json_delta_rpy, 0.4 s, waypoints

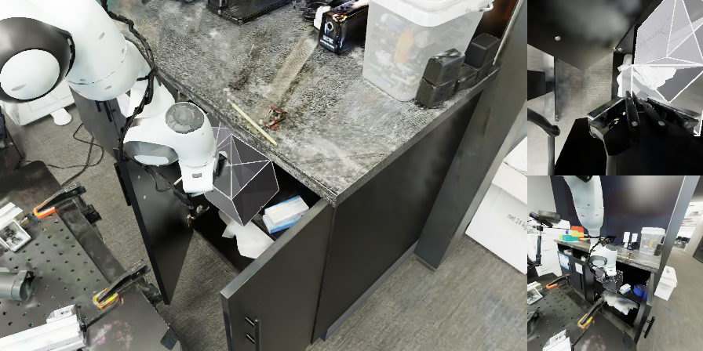R 640 93 155, 23 25 -94, 95 14 27, 4. Camera 261 -601 1028, 43 53 -73, 78 -62 0

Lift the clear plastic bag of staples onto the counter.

{"arm": {"position": {"x": -9.0, "y": -3.0, "z": 7.0}, "rotation": {"roll": -0.2, "pitch": 1.6, "yaw": 0.5}, "grip": 0.00}}
